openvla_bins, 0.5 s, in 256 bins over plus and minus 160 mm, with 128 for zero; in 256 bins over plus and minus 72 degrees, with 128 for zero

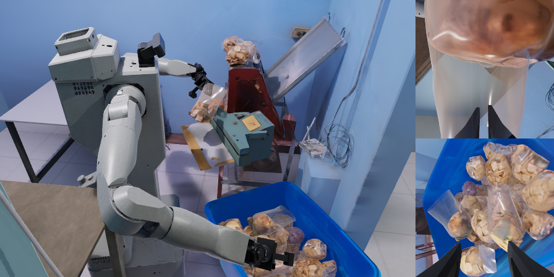R 244 434 1153, 52 32 79, -18 95 -26, 46. L 11 -236 1610, 35 71 -61, 61 33 72, 8. Camera 952, 0 -83 -56

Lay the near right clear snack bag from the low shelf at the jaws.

128 128 128 128 128 128 132 129 158 122 136 121 145 14
